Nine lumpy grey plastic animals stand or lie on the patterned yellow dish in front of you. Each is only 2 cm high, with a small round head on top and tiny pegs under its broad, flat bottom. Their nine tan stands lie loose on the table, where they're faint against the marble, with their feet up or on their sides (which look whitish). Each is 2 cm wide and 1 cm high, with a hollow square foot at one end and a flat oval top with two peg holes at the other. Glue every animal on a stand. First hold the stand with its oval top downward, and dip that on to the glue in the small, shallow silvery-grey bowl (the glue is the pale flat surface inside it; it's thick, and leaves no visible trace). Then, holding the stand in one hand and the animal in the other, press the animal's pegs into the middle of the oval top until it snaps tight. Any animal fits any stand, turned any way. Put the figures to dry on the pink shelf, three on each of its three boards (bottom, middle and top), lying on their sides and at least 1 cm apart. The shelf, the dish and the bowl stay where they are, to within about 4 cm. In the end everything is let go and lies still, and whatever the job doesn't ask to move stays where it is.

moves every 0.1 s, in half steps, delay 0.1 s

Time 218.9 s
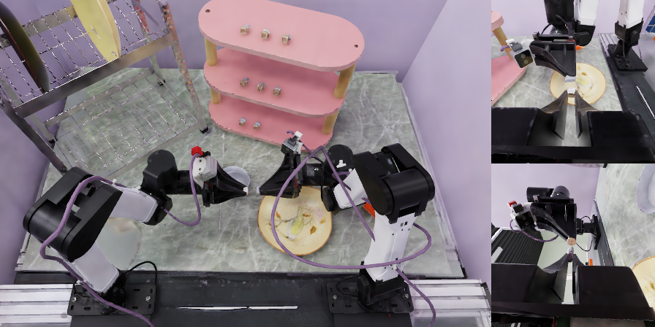C560 R513702351400500499500600500008 L505700349600501500500499400013

L500500504
hold
hold
hold
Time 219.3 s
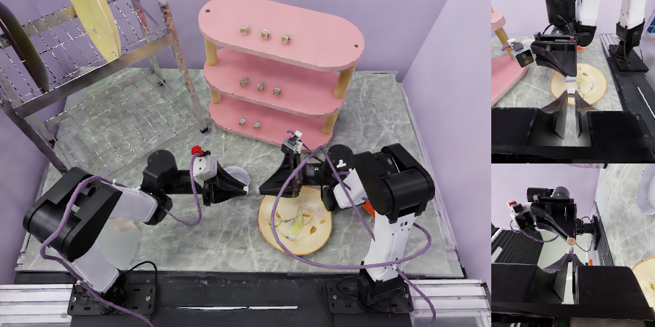C560 R513702351400500499500600500008 L505700349600500501501499400013

hold
R496502495
R491502492498496499500
R491502492
R493502496
hold
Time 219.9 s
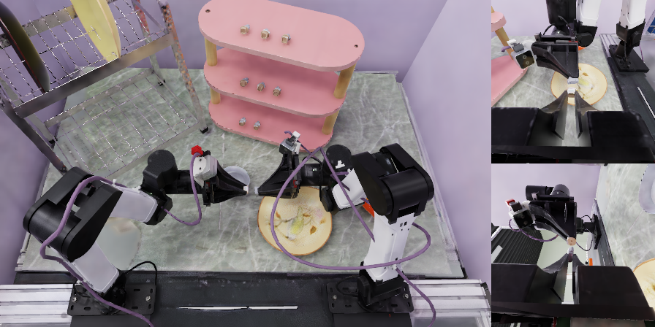C560 R512702350400500497500600501008 L505700350600500501501499400013

hold
hold
hold
hold
hold
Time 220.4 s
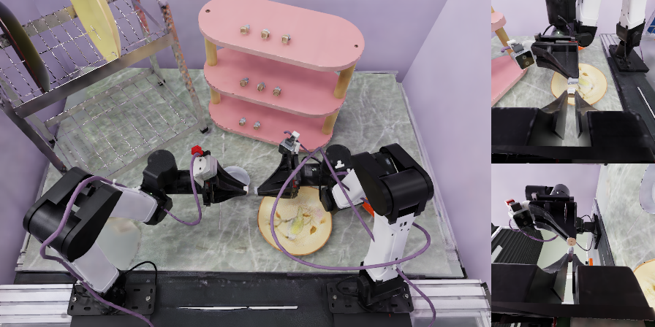C560 R512702350400500497500600500008 L505700350600500501501499400013

hold
hold
hold
hold
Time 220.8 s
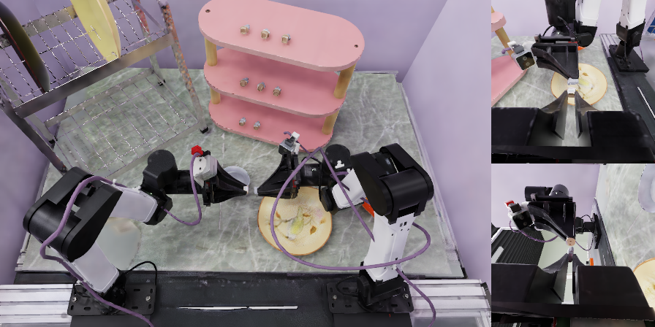C560 R512702350400500497500600499008 L505700350600500501501499400013

R493500503502502501500
R487500506502504501500
R482500506
R482498503
R482498503
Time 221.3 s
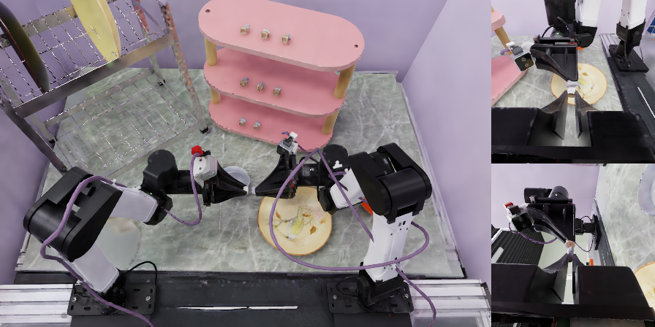C560 R510702351400500498500600499008 L505700350600501501502499400013

R481500500
R481500500
R482500499
R485500498
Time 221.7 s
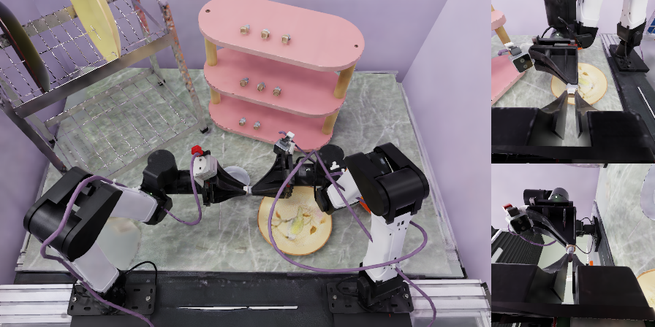C560 R508702351400500499500600499008 L504700350600501502502499400013

R486500496
R489500495 L502498497
R489500495 L502498497
R489500495 L502498497
R489500495 L502498497
R489500495 L502498497
R489498495 L502496497
R489498495 L502496497
R489498495 L502496497
R489498495 L502496497
R489498495 L502496497
R489498495 L502496497
R489498495502498501524 L502496497
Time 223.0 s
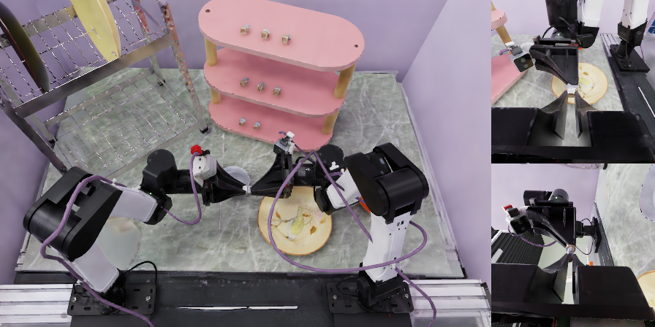C560 R508702351400500499500600499008 L504700350600501502502498400013

R489498495502498501524 L502496497
R490498497502498501520 L502496497
R502498504
R509498508
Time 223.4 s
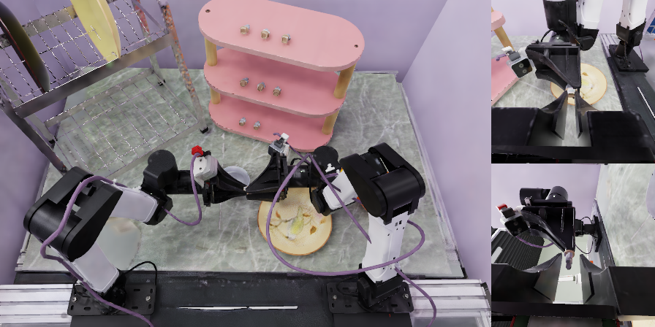C560 R505702349400500497500600499031 L505700349600501501501499400013

R509498508
R509498505
R532506498497498498500 L483502513500492500500
R557516495494494494500 L468504525499484502500
R582520480493496489500 L470516561495458509500
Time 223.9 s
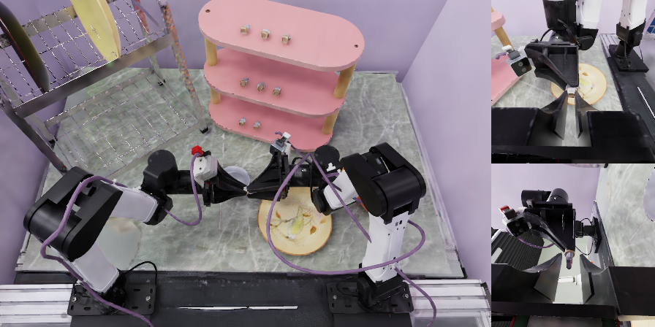C560 R507702351400500499500600500031 L505700350600501502502499400013

R595524459490496482500 L473530594490432513500
R584508446496498484500 L488550619480410521500
R571496445503498488500 L497566636473398526500
R550502449501496491500 L512568638472394530500
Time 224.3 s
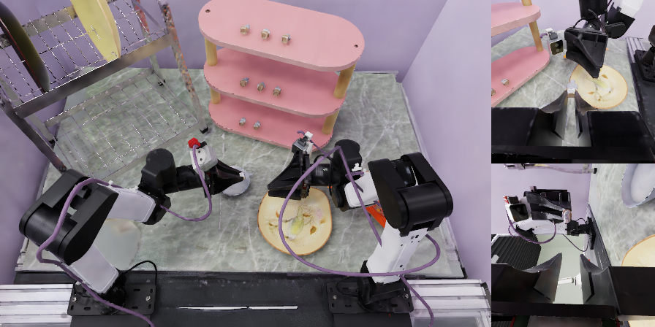C560 R520702352400507504507600501031 L503701361596504529529497404013

R540512449492496493500 L517568646476392532500
R526514453490494494500 L516574643479390531500
R518510455493494496500 L513574637481390531500
R509506459495492497500 L517566630488396523500
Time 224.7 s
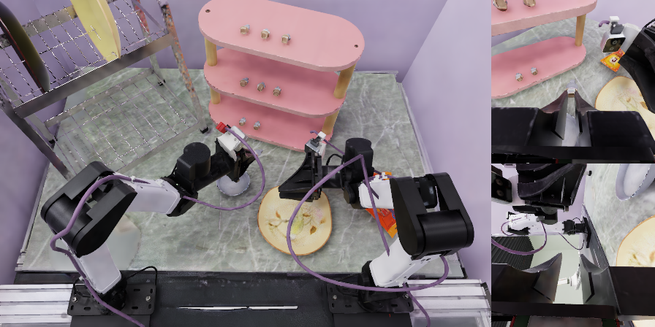C560 R525702349401511507512599503031 L511705380573516566567496426013

R506502464495492497500 L520556625494404517500
R502502466495490497500 L526554623499428509500
R500500469493490496500 L529556621502448504500
R502498471494490494500 L519556607506468501500
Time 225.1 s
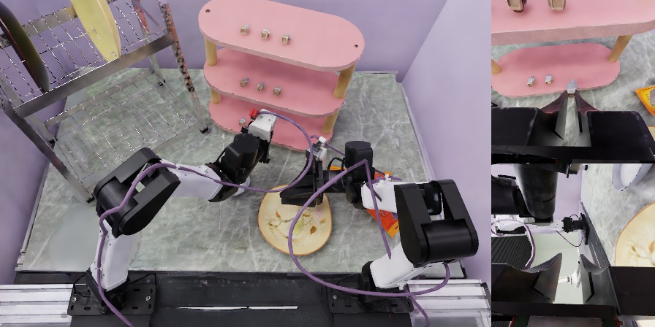C560 R526703346401514505514599501031 L521709398543519588590499456013

R503498469494492494500 L514552593508480498500
R512502461493494489500 L499554563507488500500
R517504452492494486500 L489550549507490500500
R532498447495496481500 L483544532506492501500
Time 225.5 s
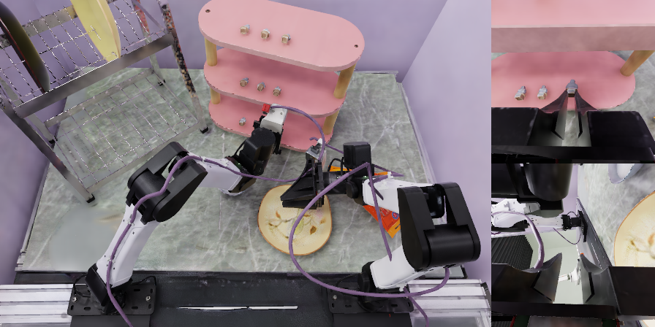C560 R527704344402519503519598499031 L526717409536517592593499464013

R543494442497498477500 L486540522505494503500
R539492456501502479500 L487532518503496502500
R530490467502502485500 L487528518503496502500
R514492473500498493500 L486520515503496502500
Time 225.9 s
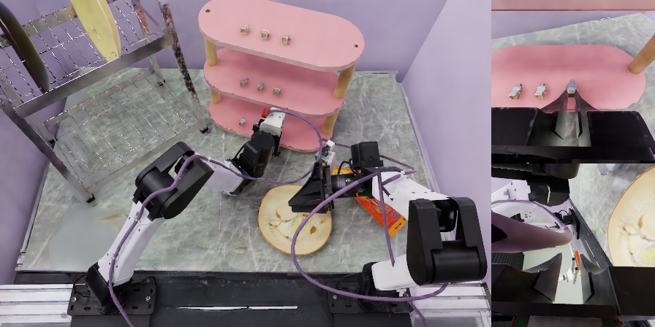C560 R532704341405529505529596501031 L526723411535517592593499464013

R507494481 L486516515503496502500
R503492483 L486514515503496502500
R500490484 L486514515503496502500
R501490487 L484516514502496504500
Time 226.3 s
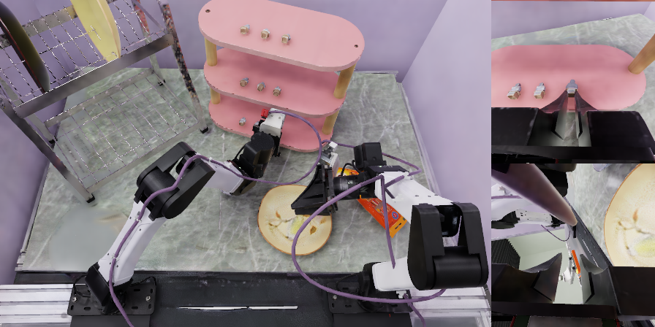C560 R533704340406533506533594501031 L526723411535516592593499465013

R500488488 L486516512502496504500
R499488490 L488510509
R500488493 L495502504
R499490495 L500496500
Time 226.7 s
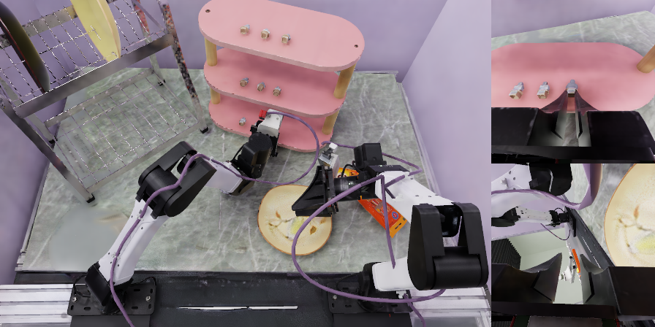C560 R533704339406533505533594500031 L524725413533516593594501466013

R499492497 L503496499
R498494499
R498494499
R498496499
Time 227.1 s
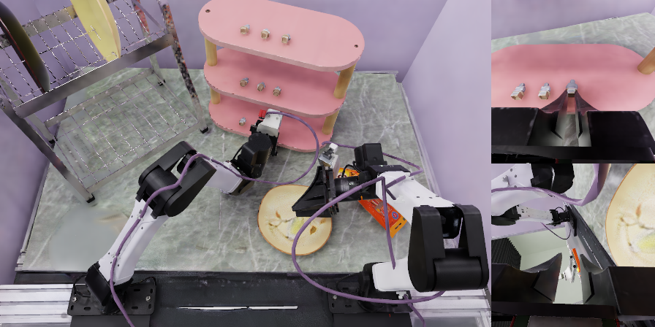C560 R533703338405532504532595501031 L524725413533515593594501466013

hold
hold
hold
hold
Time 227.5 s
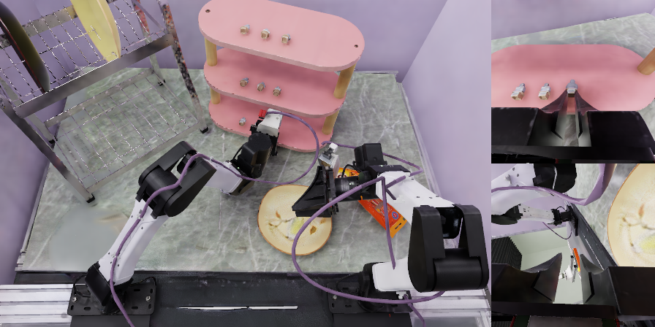C560 R533703338405531504531595501031 L524725413533515593594501467013

hold
L500500500497500501514
L500500500497500501514
L498502499497500501512
L499504497
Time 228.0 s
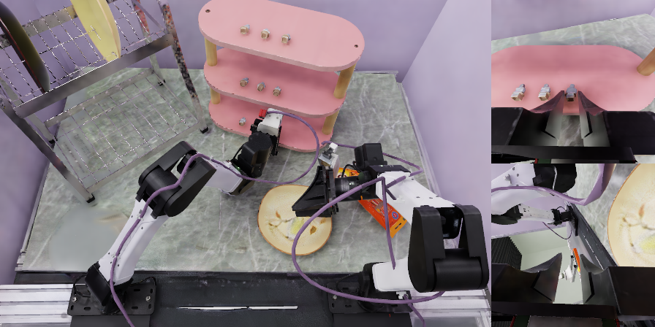C560 R533703338405531504531595501031 L524724413533514593594501467026

L499504497
L499504497
hold
L492482479
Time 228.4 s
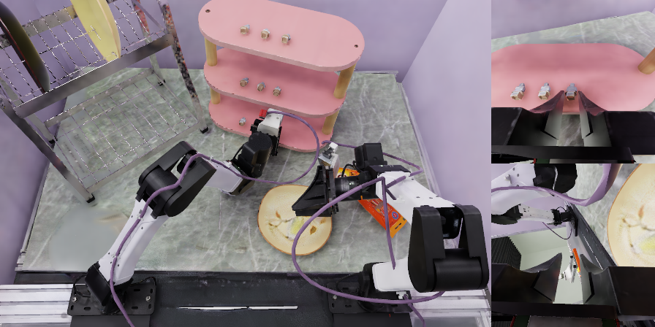C560 R533703338405531504531595502031 L524725413533516593594501466026

L484464460
L469450420
L461422392505498496500
L472416389507500492500
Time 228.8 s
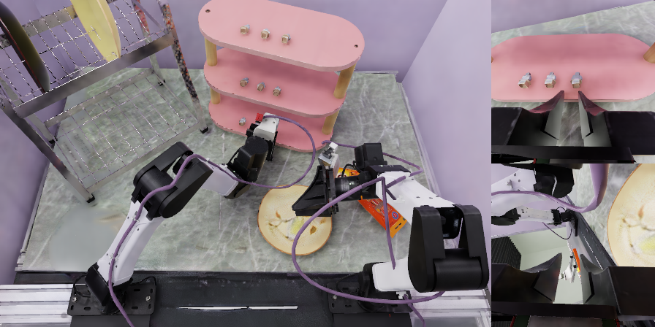C560 R533703338405531504531595502031 L519726407532520593594504467026

L484416406510500487500
L492430444511498486500
L487452464507496488500
L489466479506496490500
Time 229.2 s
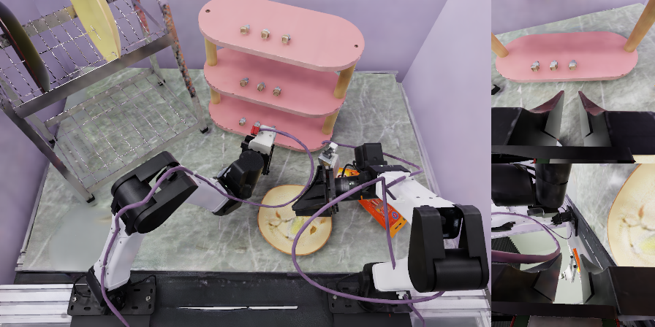C560 R533703338405531504531595501031 L517718393533519593594504466026

L494472487505498491500
L499468490506500490500
L502466492506500490500
L502466492506500490500
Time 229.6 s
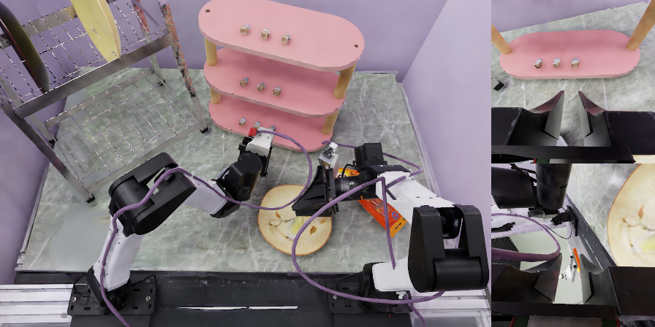C560 R533703338405531504531595501031 L515719392532519593594505467026

L503466490506500490500
L504468493506500490500
L503476495504500493500
L501490498
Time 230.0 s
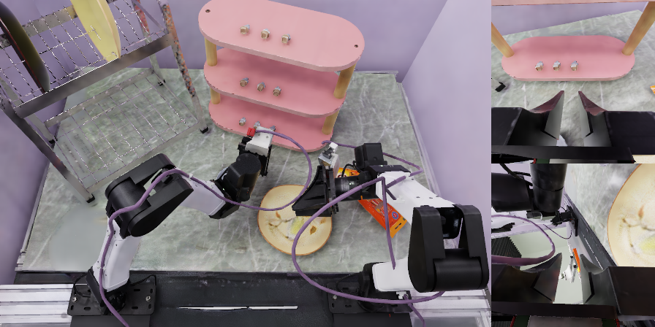C560 R533703338405531504531595501031 L516715391532516593594502467026

L498504499
L498510499
L498510499
L500508500
L500508500
L500508500
L500508500
L500508500
L500508500
L500508500
L500508500
L500508500
L500506500
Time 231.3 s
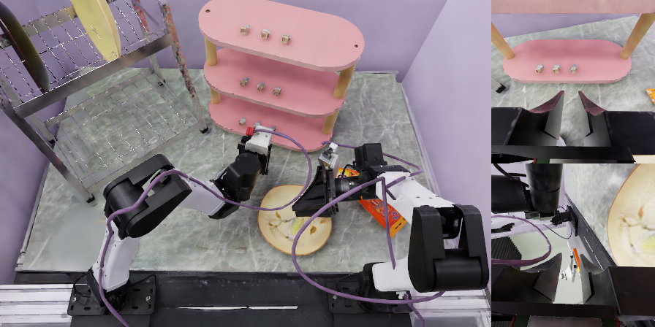C560 R533703338405531504531595501031 L516713391532514594594501467026

L500506500
L500504500
hold
hold
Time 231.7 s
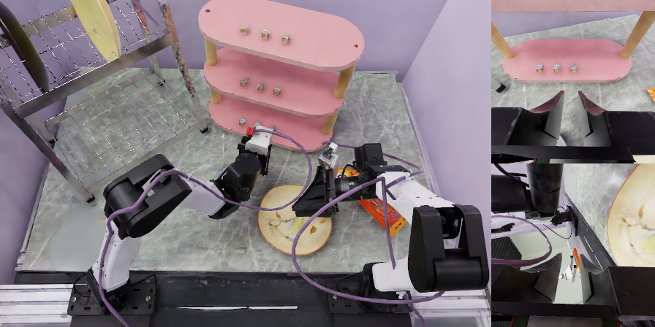C560 R533703338405531504531595501031 L516714391532515593594501467026

hold
hold
hold
hold
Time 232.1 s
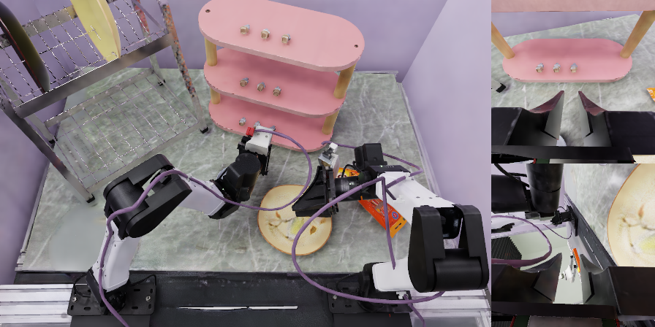C560 R533703338405531504531595501031 L516714391532515593594501467026

done
